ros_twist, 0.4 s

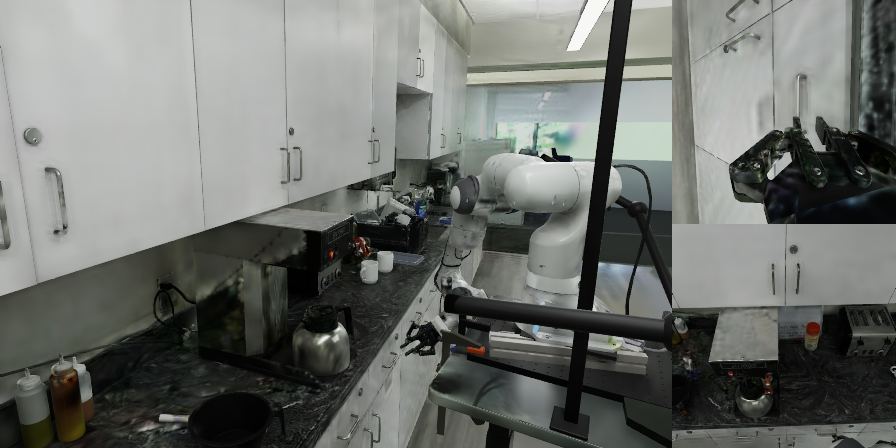R 472 -289 -92, 70 39 -59, 62 8 78, 27. Camera -89 1089 699, 52 -83 -22, -85 -53 0

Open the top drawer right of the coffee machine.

twist: {linear: {x: -0.001, y: 0.000, z: 0.000}, angular: {x: 0.00, y: -0.01, z: 0.00}}
gripper: {position: 0.027}
